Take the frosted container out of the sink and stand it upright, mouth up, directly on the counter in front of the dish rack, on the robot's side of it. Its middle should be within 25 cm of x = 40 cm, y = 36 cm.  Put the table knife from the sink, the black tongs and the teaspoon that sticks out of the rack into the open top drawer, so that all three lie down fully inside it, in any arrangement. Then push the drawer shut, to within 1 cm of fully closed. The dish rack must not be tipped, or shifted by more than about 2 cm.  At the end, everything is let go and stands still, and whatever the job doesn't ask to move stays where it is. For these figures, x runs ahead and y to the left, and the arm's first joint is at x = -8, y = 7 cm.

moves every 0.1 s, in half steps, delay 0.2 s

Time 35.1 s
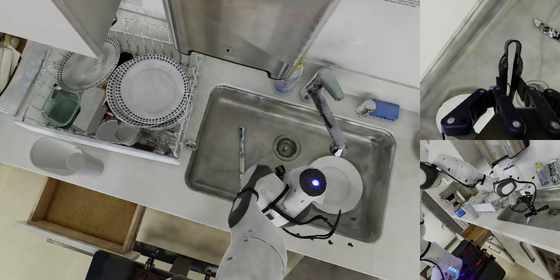C578 R562769264501600502459498591030e494632197

R497476482495494503490
R498476487496496502490
R498480490
R498488493
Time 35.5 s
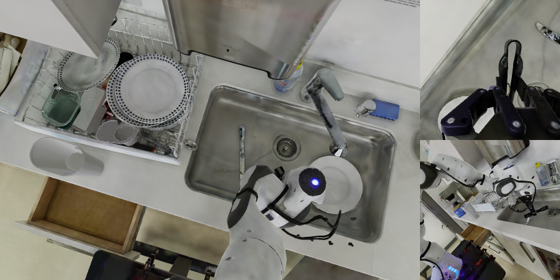C578 R561768263500600500459500591030e493631197

R497496497
hold
R500506500
R502504501
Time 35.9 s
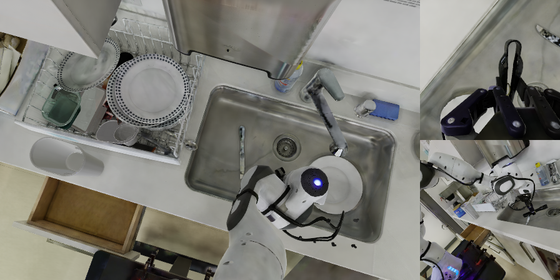C578 R561766262500600499457500590030e492629196

R503504503
R505502504
R505502504
R505502504
R505502504
R505502504
R479500497500494500490
R454496489500490500490
R406488474500482500490
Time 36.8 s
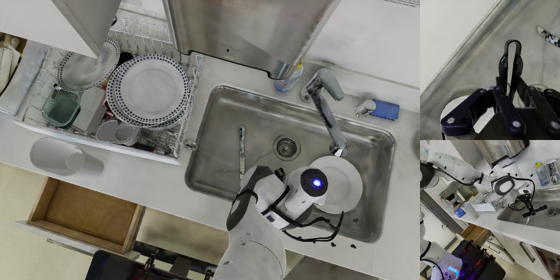C578 R560766261500600499457501590030e492629196

R367478462501476498490
R336468448503470500490
R317460440503468500490
R311458435503468500490
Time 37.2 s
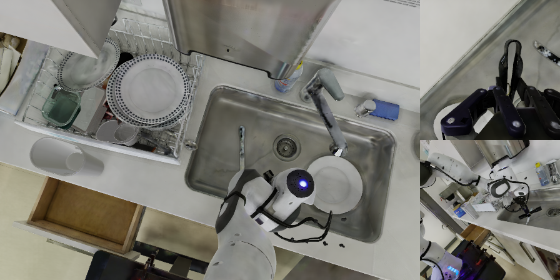C578 R552767260500600498451502587030e489626196

R312456433506468500490
R312460436506466500490
R315462439506466500490
R317468446504466498490
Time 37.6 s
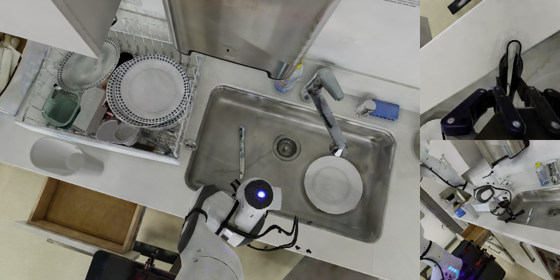C578 R526764253499600497437502578030e478615190

R319472452504468498490
R318478460506470500490
R319482465507472498490
R320484469507472498490
